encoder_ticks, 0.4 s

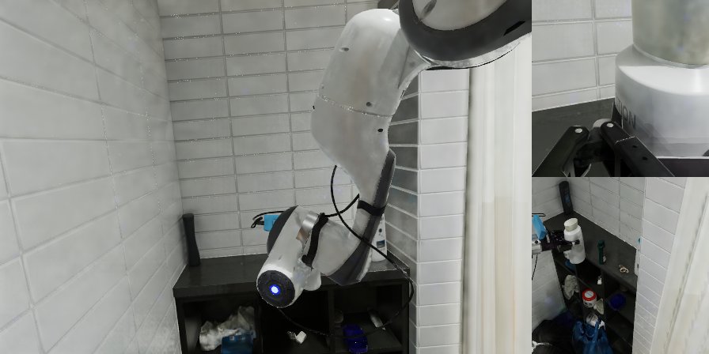R joints 30 37 -11 -116 -106 114 -25, 681 18 440, 70 -70 -14, -70 -71 0, 64. Camera 79 439 738, 89 -44 -13, -45 -89 -7
2387,2470,1921,730,846,3347,1759,64

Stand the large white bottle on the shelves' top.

2388,2463,1930,752,876,3351,1722,24
